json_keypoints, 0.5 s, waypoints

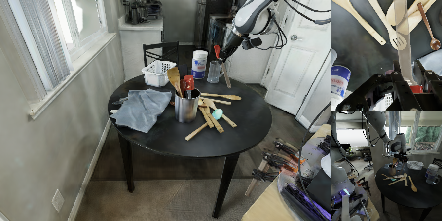R 641 -187 299, 38 0 -92, -6 100 -2, 26. Camera 74 645 616, 65 -51 -56, -61 -79 1
{"arm": {"points": [594.7, -187.5, 409.4, 642.1, -210.1, 299.1, 639.5, -164.4, 298.1]}}

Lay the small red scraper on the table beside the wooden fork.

{"arm": {"points": [566.9, -404.7, 331.8, 613.8, -413.3, 221.3, 613.0, -393.0, 221.2]}}
